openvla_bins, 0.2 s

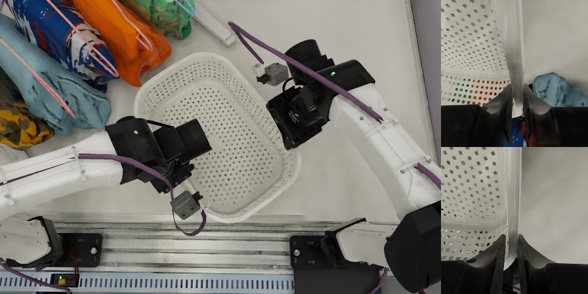R 143 -13 778, -23 21 95, 81 -49 31, 16. L -125 6 770, 2 8 100, -81 58 -3, 12. Camera 869, 1 -30 -95

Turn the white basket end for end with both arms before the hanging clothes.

125 115 132 128 119 101 0 131 141 124 129 119 103 0
